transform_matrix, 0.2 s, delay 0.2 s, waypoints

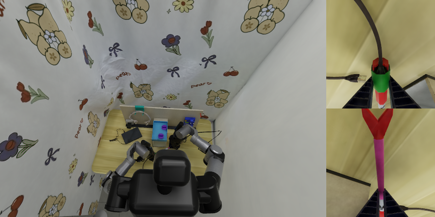R 376 -58 39, -8 27 -96, -89 -45 -5, 9. L 312 69 22, 12 -30 -95, 89 45 -3, 26. Camera -82 22 1413, 52 -1 -85, 2 -100 2
right matrix: 0.445 -0.892 -0.076 0.376 -0.854 -0.448 0.266 -0.058 -0.271 -0.053 -0.961 0.039; gripper: 0.009
left matrix: -0.435 0.893 0.119 0.312 0.842 0.450 -0.298 0.069 -0.320 -0.029 -0.947 0.022; gripper: 0.026

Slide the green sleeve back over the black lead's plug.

right matrix: 0.444 -0.893 -0.076 0.375 -0.854 -0.447 0.264 -0.057 -0.270 -0.052 -0.961 0.039; gripper: 0.000
left matrix: -0.431 0.893 0.126 0.308 0.840 0.448 -0.304 0.076 -0.328 -0.025 -0.944 0.021; gripper: 0.000
